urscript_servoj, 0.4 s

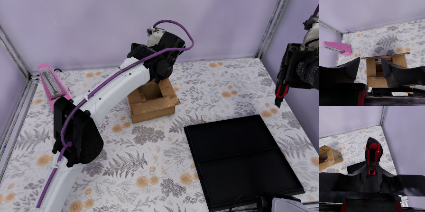R joints -15 61 72 -42 0 -1, 302 -385 313, 84 -21 -50, -24 -97 1, 35. L joints -44 139 140 -52 -52 -18, 491 17 205, 83 30 -47, 11 -92 -38, 70. Camera -105 -3 718, 63 -5 -77, -9 -100 -1
servoj([-0.2583, 1.0620, 1.2638, -0.7342, -0.0053, -0.0170]) # right
rq_move(150) # right
servoj([-0.7679, 2.4202, 2.4446, -0.9025, -0.9073, -0.3070]) # left
rq_move(41) # left

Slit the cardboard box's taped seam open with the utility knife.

rq_move(255) # right
servoj([-0.7765, 2.4585, 2.4800, -1.0177, -1.0039, -0.4071]) # left
